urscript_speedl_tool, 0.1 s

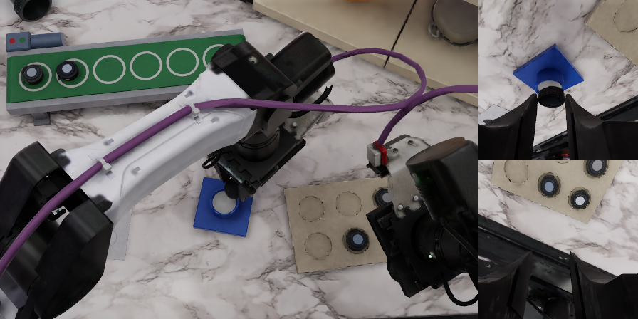R 213 729 150, -20 93 31, 86 2 51, 43. L 10 784 263, 7 100 2, 70 -3 -72, 28. Camera 853, 1 94 35, 100 -1 0

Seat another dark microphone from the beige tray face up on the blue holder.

speedl(in_tool([-0.004, 0.000, 0.003, 0.00, 0.00, 0.00]), a=5) # right
rq_move(124) # right
speedl(in_tool([0.004, 0.001, -0.003, -0.02, 0.03, 0.02]), a=5) # left
rq_move(255) # left
